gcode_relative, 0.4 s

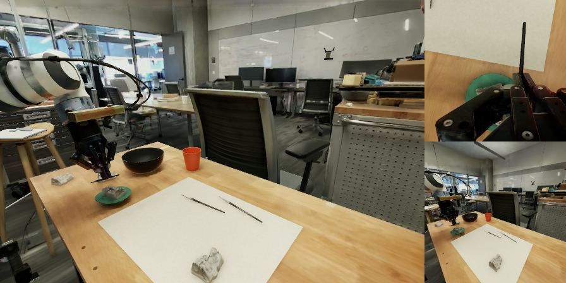R 435 126 116, 9 -38 -92, -98 -19 -2, 4. Camera 240 -468 387, 70 64 -31, 67 -74 -2

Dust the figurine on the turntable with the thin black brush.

G91 G1 X-27.9 Y25.2 Z-24.7 A9.9 B2.3 C-0.3 S0.3
